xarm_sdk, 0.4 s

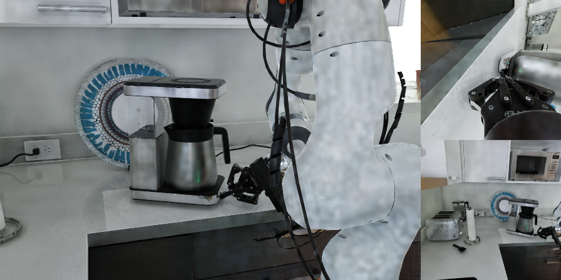R 486 -262 25, 76 35 -55, 49 24 84, 0. Camera -197 557 464, 65 -72 -25, -74 -67 0
arm.set_servo_cartesian([485.9, -261.9, 24.9, 123.2, 0.5, 115.1])
arm.set_gripper_position(0)

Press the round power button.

arm.set_servo_cartesian([490.8, -261.3, 20.9, 125.1, 0.1, 114.1])
